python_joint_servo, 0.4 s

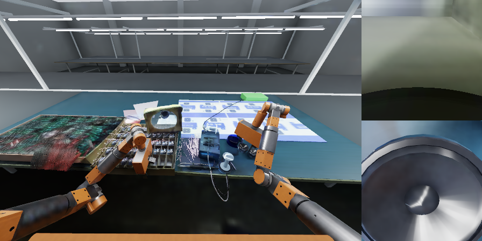R joints 152 -89 -70 -73 -19 130 29, 557 -386 73, 5 4 -100, -79 -60 -6, 59. L joints -126 -90 137 -106 -33 127 30, 451 193 15, 1 0 -100, -100 3 -1, 88. Torso joints 33. Base. Camera 54 0 612, 83 0 -56, 0 -100 0
right.servo_j([2.654, -1.553, -1.214, -1.278, -0.338, 2.261, 0.500])
right.gripper.move(0.059)
left.servo_j([-2.201, -1.564, 2.388, -1.846, -0.568, 2.210, 0.520])
left.gripper.move(0.088)
torso.move(0.033)
base.move(0.000, 0.000, 0.000)

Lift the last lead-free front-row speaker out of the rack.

right.servo_j([2.646, -1.547, -1.241, -1.206, -0.343, 2.227, 0.515])
right.gripper.move(0.018)
left.servo_j([-2.205, -1.574, 2.384, -1.851, -0.571, 2.227, 0.502])
